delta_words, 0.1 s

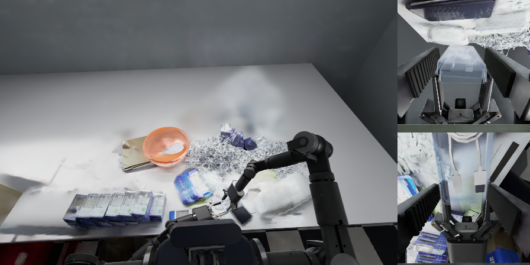R 150 1160 483, -25 97 -5, 34 4 -94, 61. L 145 1188 480, 90 22 38, -39 0 92, 58. Camera 1280, -1 74 67, 100 1 0

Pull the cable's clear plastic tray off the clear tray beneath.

R down 2 near 2 tipaway 0 close 10 L left 1 down 4 near 1 tipnear 1 tipleft 1 close 16
